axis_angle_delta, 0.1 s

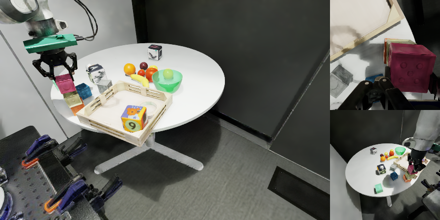R 368 247 159, -3 -2 -100, -96 26 3, 48. Camera 207 -418 487, 56 51 -66, 66 -75 -2

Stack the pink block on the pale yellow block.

position: 0.3 0.4 -0.1; rotation: 0.50 -0.87 0.00 1.8; gripper: 0.8
